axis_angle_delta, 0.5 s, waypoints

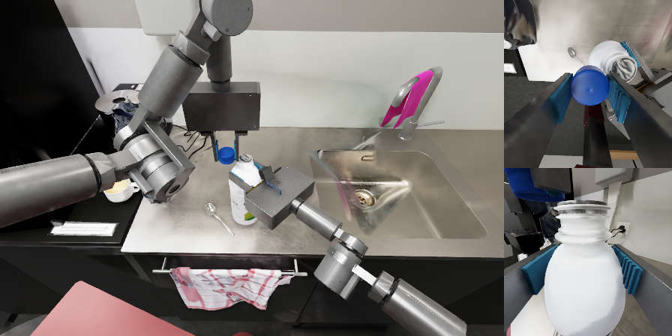R 449 195 195, 43 90 -10, 90 -43 0, 60. L 422 226 263, 0 0 -100, 38 -93 0, 37. Base. Head 21 45. Camera 52 27 630, 67 24 -70, 35 -94 1

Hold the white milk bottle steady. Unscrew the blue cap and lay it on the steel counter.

right position: 0.0 0.0 0.0; rotation: 0.49 -0.83 -0.25 0.1; gripper: 2.0
left position: -1.4 2.0 -1.7; rotation: -0.07 -0.10 -0.99 1.8; gripper: 0.4
head: -0.1 -0.2
